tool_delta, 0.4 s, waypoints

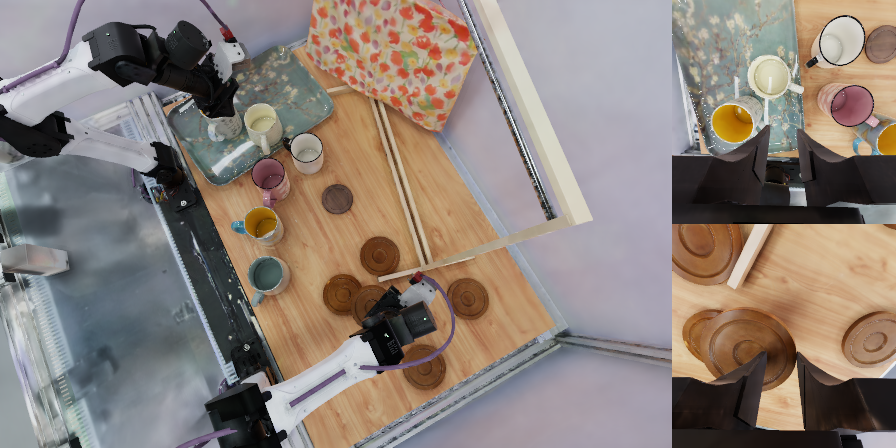R 126 838 -33, 26 92 29, 76 -1 -66, 37. L -244 688 445, 51 81 28, 47 1 -88, 35. Camera 931, 0 97 23, 100 0 0

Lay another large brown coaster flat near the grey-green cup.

R526339519506508489463 L500500500500500500499
